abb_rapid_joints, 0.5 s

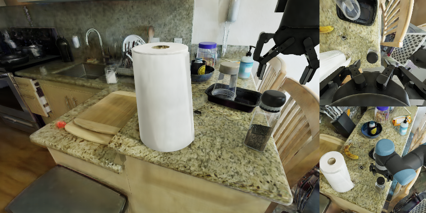R joints -168 -104 123 -109 -90 62, 335 205 216, 0 0 -100, -77 -64 0, 75. Camera 136 606 355, 78 -34 -52, -41 -91 -3
MoveAbsJ [-168.4,-103.7,122.9,-109.1,-90.1,61.5], vmax, fine, tool0;
g_MoveTo 75.0;

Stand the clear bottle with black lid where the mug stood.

MoveAbsJ [-168.6,-101.9,126.4,-114.5,-90.1,61.4], vmax, fine, tool0;
